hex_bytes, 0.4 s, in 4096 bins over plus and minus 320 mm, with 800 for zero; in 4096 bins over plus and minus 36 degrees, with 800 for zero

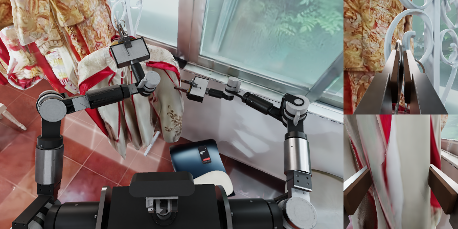R 40 890 806, -95 0 32, 32 0 95, 55. L -216 525 790, -39 -39 83, 90 0 43, 4. Camera 1558, 0 83 56, 100 -1 0

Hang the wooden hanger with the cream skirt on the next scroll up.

80D80B802800800800580814807810829823815FFF
